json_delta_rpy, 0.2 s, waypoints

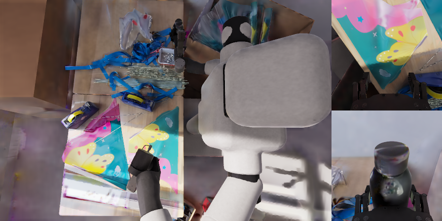R 162 -576 157, 4 -99 -14, -100 -4 0, 67. L 305 187 288, 0 0 -100, 91 -42 0, 72. Camera 226 105 1126, 0 -17 -99, -100 -2 0

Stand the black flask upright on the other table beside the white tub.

{"right": {"position": {"x": -0.3, "y": -3.5, "z": -14.5}, "rotation": {"roll": -0.2, "pitch": 0.0, "yaw": -0.7}, "grip": 0.36}, "left": {"position": {"x": -0.2, "y": 0.1, "z": -0.3}, "rotation": {"roll": -0.2, "pitch": -0.1, "yaw": 0.3}, "grip": 1.00}}
